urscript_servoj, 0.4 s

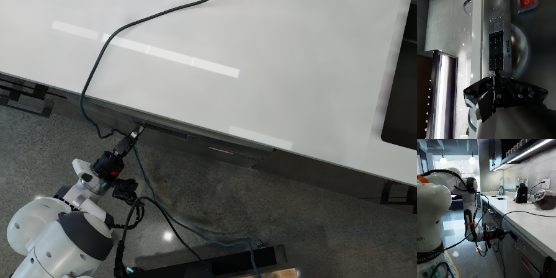R joints 39 69 -2 -103 -93 76 87, 558 70 -102, 61 -75 26, 26 -13 -96, 0. Camera 327 -85 1074, 14 -3 -99, -17 -99 0
servoj([0.6788, 1.1985, -0.0394, -1.7901, -1.6219, 1.3300, 1.5248])
rq_move(255)

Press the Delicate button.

servoj([0.7024, 1.1791, -0.0015, -1.8188, -1.5856, 1.3025, 1.5348])
rq_move(254)
